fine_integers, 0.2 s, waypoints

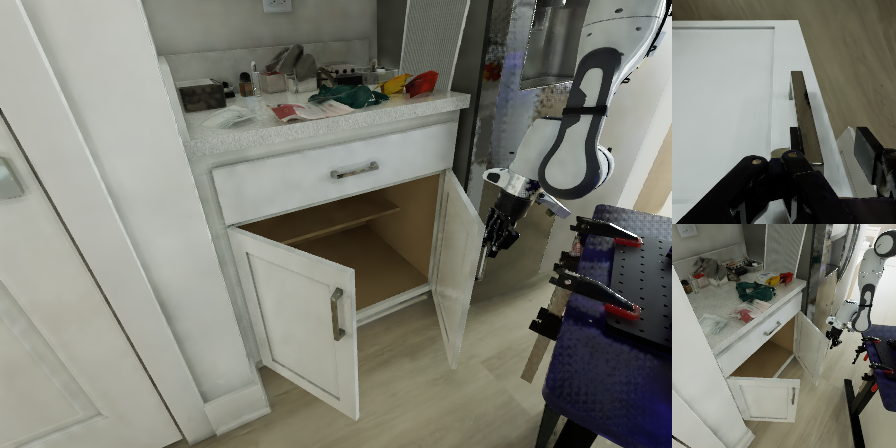R 374 -190 -327, 18 14 -97, -54 84 1, 40. Camera 236 605 194, 55 -66 -51, -79 -61 -6
37391,-18992,-32668,-8257,28027,1171,4036

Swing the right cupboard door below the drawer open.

37921,-19430,-31983,-8291,27917,1068,3954
